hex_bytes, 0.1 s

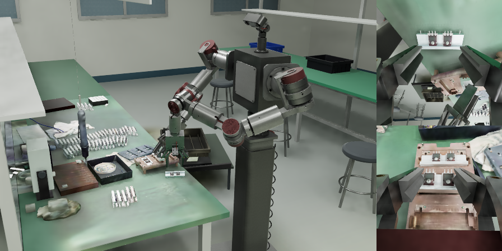R -155 798 1782, -59 73 -35, -47 4 88, 44. L -64 802 1660, -3 93 36, -100 0 -7, 54. Camera 871, 0 34 94, 100 0 0

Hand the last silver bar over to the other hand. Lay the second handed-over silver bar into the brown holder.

7F98128058218177FCA38800800800800800800515
